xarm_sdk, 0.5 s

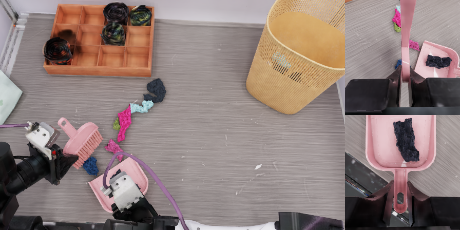R 83 54 66, 53 39 -75, 62 -78 3, 25. L 202 221 127, 70 -53 -48, -52 -84 17, 10. Camera 4 -33 863, 40 1 -92, 5 -100 2
right.set_servo_cartesian([83.1, 53.6, 66.3, 177.8, -41.3, 40.0])
right.set_gripper_position(246)
left.set_servo_cartesian([202.2, 220.8, 127.3, 160.8, -59.3, -14.9])
left.set_gripper_position(93)

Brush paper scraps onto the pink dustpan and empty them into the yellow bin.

right.set_servo_cartesian([84.7, 41.8, 84.3, 179.3, -43.4, 52.1])
right.set_gripper_position(0)
left.set_servo_cartesian([182.7, 261.3, 113.9, 170.1, -58.5, 5.5])
left.set_gripper_position(0)
